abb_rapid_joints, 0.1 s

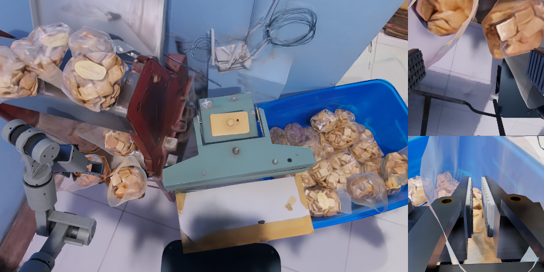R joints -95 85 149 -45 96 51 -94, 519 -731 -161, 88 -1 -48, -9 -98 -15, 8. L joints 43 93 -99 -108 -22 150 -29, 376 429 78, -1 -1 -100, 1 -100 1, 81. Camera 191 74 896, 36 2 -93, 4 -100 0
T_ROB_R: MoveAbsJ [-95.1,85.4,149.2,-45.2,96.1,51.5,-93.7], vmax, fine, tool0;
T_ROB_R: g_MoveTo 7.9;
T_ROB_L: MoveAbsJ [42.7,92.7,-98.7,-107.7,-21.8,149.8,-29.4], vmax, fine, tool0;
T_ROB_L: g_MoveTo 80.6;

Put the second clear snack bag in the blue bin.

T_ROB_R: MoveAbsJ [-94.1,85.0,149.5,-39.1,99.1,52.2,-99.7], vmax, fine, tool0;
T_ROB_R: g_MoveTo 5.4;
